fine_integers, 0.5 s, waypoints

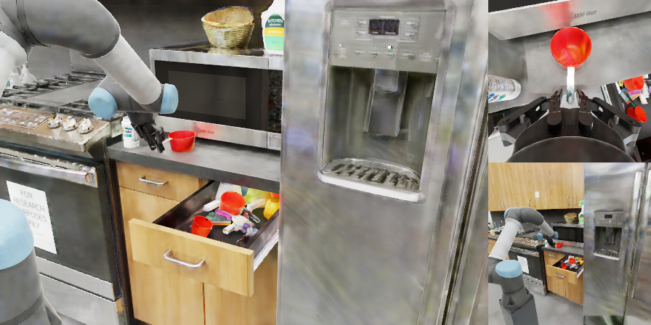R 707 384 41, 37 -6 -93, -14 -99 1, 32. Camera -221 -554 496, 78 51 -37, 55 -84 0
70674,38389,4057,30445,-2060,5929,3171

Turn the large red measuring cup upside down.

70229,38322,4301,26205,-1770,15898,3160
